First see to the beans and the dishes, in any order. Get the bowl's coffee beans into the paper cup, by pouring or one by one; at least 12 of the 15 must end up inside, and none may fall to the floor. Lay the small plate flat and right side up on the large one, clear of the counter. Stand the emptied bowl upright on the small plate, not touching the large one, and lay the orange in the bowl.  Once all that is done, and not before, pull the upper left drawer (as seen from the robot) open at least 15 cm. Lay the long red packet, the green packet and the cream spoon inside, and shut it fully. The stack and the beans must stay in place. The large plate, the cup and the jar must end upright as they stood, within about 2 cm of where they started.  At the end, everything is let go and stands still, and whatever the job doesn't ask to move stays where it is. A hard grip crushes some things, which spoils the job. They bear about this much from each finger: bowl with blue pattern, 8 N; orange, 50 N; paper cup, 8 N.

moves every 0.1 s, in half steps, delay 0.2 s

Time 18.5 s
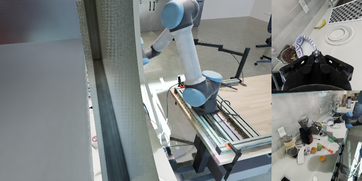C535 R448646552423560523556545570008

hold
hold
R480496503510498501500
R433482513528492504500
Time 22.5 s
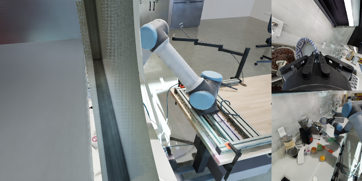C535 R424631537409489540541459581008

R495472510490500495500
R494472513489500493500
R492472514486500492500
R494468518485502491500
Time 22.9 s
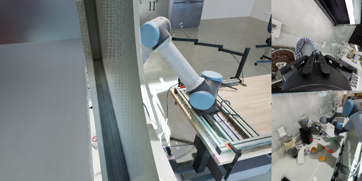C535 R423628538409495541540462584008

R493470516486502492500
R497480511491502494500
R501490506
R504494502
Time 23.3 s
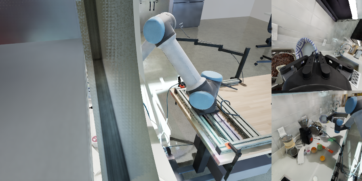C535 R422623540409503542538467586008

R502494503
R502494503
R501494502
R501496502
hold
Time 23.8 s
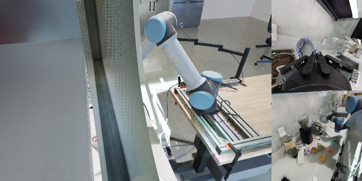C535 R422623541409504542539467586008

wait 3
R499504506497500499500
R493516523487500498500
R488532550475504497500
R486552577461506494500
R488570599448510492500
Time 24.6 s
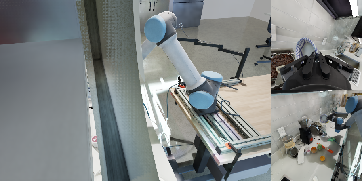C535 R421625544410507542539473588008

R492586616435514491500
R499598628426520491500
R510604635421524490500
R522608639418530492500
